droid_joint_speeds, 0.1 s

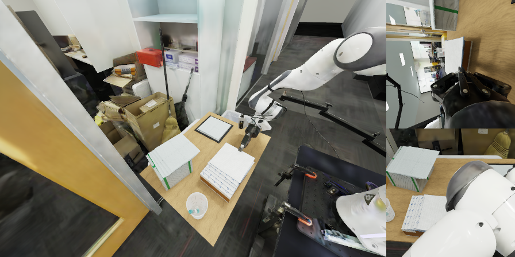R joints -52 60 14 -102 42 106 112, 458 -106 116, 9 94 -34, -3 -34 -94, 4. Camera 389 406 753, 44 -56 -70, -81 -58 -5

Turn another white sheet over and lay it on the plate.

[-0.06, -0.60, 0.08, -0.39, 0.07, -0.15, 0.15, 1.00]
